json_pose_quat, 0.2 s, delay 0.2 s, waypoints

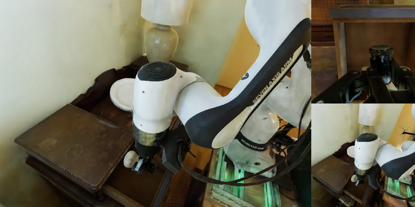R 320 330 133, 0 1 -100, -1 100 1, 25. Camera 225 557 604, 28 -71 -64, -89 -44 9
{"arm": {"position": [0.320, 0.330, 0.133], "rotation": [0.002, -0.007, 1.000, 0.004], "gripper": 0.025}}

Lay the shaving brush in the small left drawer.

{"arm": {"position": [0.318, 0.338, 0.134], "rotation": [0.002, 0.010, 1.000, 0.000], "gripper": 0.000}}
